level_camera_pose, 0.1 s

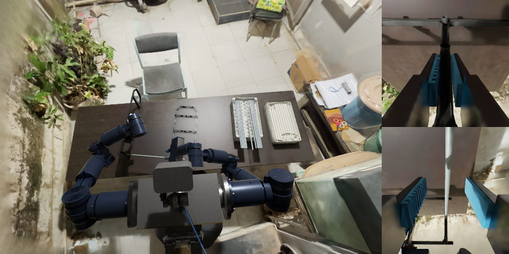R -158 1083 239, -56 83 4, -7 0 -100, 40. L -419 1102 384, -40 91 3, -8 -1 -100, 11. Camera 1277, -1 93 37, 100 1 0
R460771310444583504493500400040 L395775346460591503492499400011

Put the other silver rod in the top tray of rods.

R459774310444583504492500400040 L395775346460591503492499400000
